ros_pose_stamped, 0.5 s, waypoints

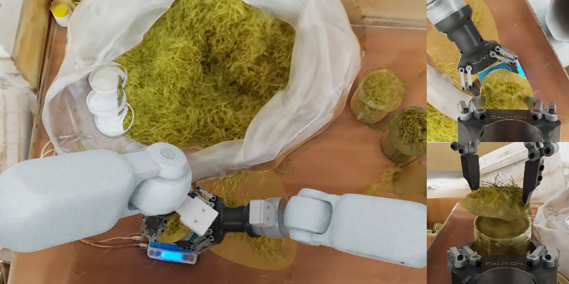R 314 79 84, -3 90 -43, 100 3 0, 85. L 309 73 166, -1 1 -100, -88 48 1, 73. Camera 133 -27 1250, 29 3 -96, 10 -100 0
right_pose: {position: {x: 0.3144, y: 0.0790, z: 0.0836}, orientation: {x: -0.587, y: -0.608, z: -0.373, w: 0.384}}
right_gripper: {position: 0.0847}
left_pose: {position: {x: 0.3088, y: 0.0728, z: 0.1663}, orientation: {x: 0.512, y: -0.859, z: -0.007, w: 0.001}}
left_gripper: {position: 0.0727}

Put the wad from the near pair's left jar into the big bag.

right_pose: {position: {x: 0.3151, y: 0.0767, z: 0.0795}, orientation: {x: -0.592, y: -0.608, z: -0.368, w: 0.380}}
right_gripper: {position: 0.0737}
left_pose: {position: {x: 0.3124, y: 0.0700, z: 0.1908}, orientation: {x: 0.512, y: -0.859, z: 0.000, w: -0.001}}
left_gripper: {position: 0.0716}
